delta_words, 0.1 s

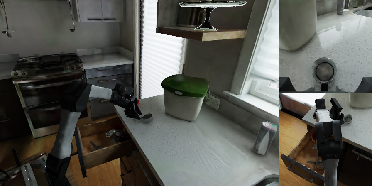R 3 565 837, 92 35 -16, -19 6 -98, 43. Camera 603, 0 44 90, 100 -1 0

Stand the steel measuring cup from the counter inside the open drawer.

R down 12 near 1 tipnear 2 close 1
